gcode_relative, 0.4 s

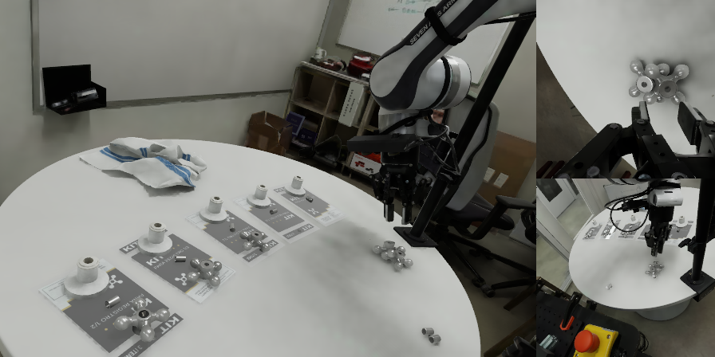R 457 -290 86, -38 13 -91, 86 -30 -40, 34. Camera 380 460 403, 43 -81 -41, -80 -55 25

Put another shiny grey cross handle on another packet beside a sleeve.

G91 G1 X0.2 Y0.5 Z0.5 A0.0 B-0.1 C0.1 S34.2
